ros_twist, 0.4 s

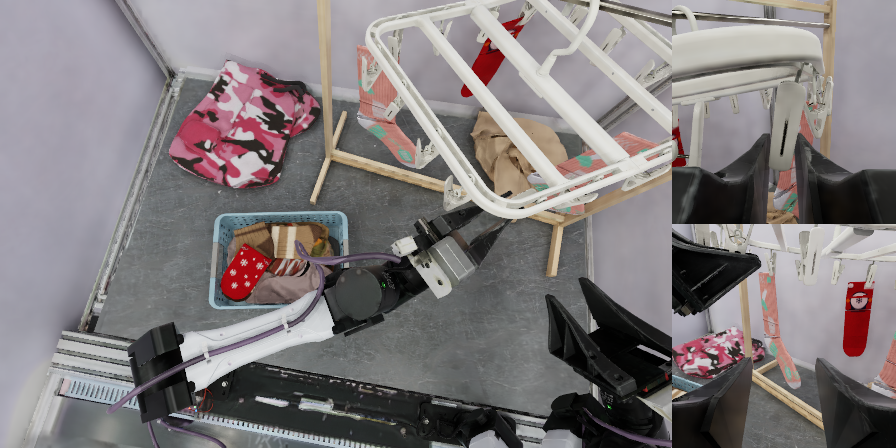R 239 -295 389, 75 53 41, 57 -82 0, 48. L 325 -181 447, 56 -62 54, -73 -68 -2, 16. Camera 149 0 858, 28 5 -96, 17 -99 0

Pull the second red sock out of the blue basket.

right_twist: {linear: {x: 0.000, y: 0.000, z: 0.000}, angular: {x: 0.00, y: 0.00, z: 0.00}}
right_gripper: {position: 0.048}
left_twist: {linear: {x: 0.001, y: -0.001, z: -0.001}, angular: {x: 0.00, y: 0.00, z: 0.01}}
left_gripper: {position: 0.028}
